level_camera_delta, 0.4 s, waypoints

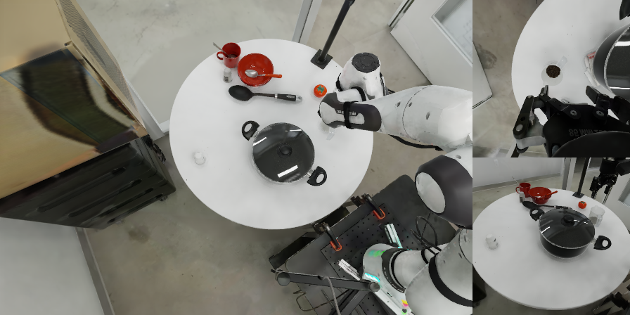R 370 987 462, 8 100 4, -91 9 -41, 83. Camera 1170, 0 96 27, 100 0 0

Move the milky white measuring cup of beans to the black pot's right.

done
